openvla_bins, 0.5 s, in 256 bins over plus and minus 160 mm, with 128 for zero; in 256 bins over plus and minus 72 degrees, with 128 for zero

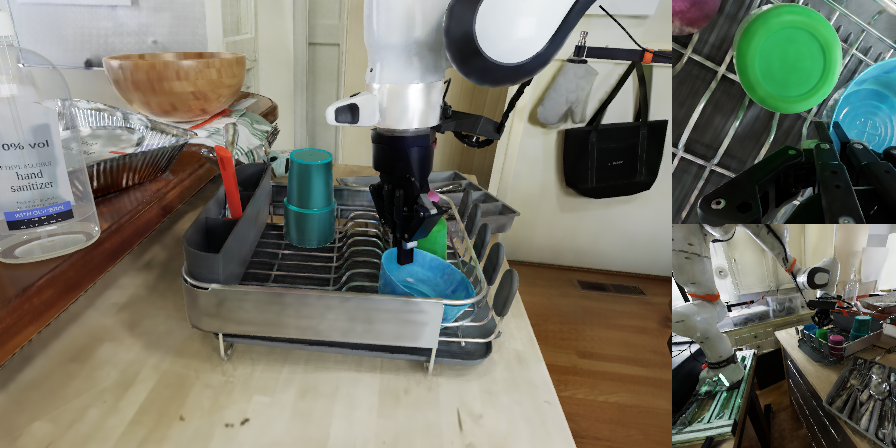R 88 38 594, 6 92 39, 44 33 -84, 4. Camera 405, 4 -90 -44

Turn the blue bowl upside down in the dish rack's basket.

104 43 162 119 182 147 0
